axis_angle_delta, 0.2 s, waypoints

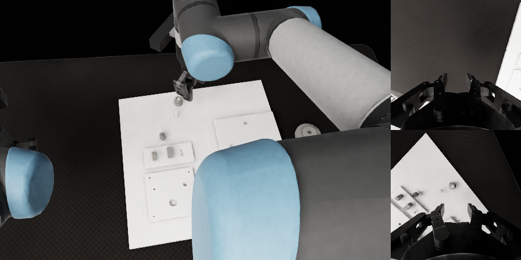R 657 -11 94, 0 0 -100, 86 -52 0, 51. L 422 331 141, 0 0 -100, 28 -96 0, 42. Camera 153 -8 760, 50 0 -87, -1 -100 0

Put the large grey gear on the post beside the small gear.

right rotation: 0.02 -0.55 0.84 0.5
left position: 0.1 0.1 0.0; rotation: 0.07 -0.22 -0.97 0.1
